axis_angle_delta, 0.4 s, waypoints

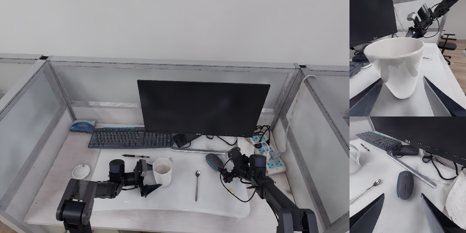R 471 -173 132, 61 60 -52, 70 -72 -1, 78. L 388 132 113, 32 -93 -17, -95 -33 2, 87. Camera -114 0 1009, 70 7 -71, 11 -99 0

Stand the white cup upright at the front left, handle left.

right position: -1.8 -1.7 2.8; rotation: -0.23 0.88 0.42 0.3; gripper: 7.8
left position: 1.0 -2.0 -0.2; rotation: 0.25 -0.20 0.95 0.9; gripper: 8.8
